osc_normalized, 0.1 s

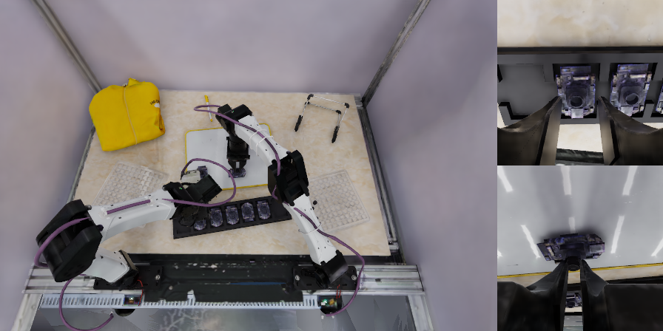R 373 -23 39, -4 2 -100, -3 -100 -1, 13. L 191 102 40, 34 3 -94, 18 -98 3, 36. Camera -82 -48 931, 46 -2 -89, 0 -100 2

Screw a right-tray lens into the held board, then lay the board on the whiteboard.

[0.000, 0.000, 0.000, 0.000, 0.000, 0.000, 1.00, -0.004, 0.001, -0.011, 0.008, 0.006, 0.000, 0.17]
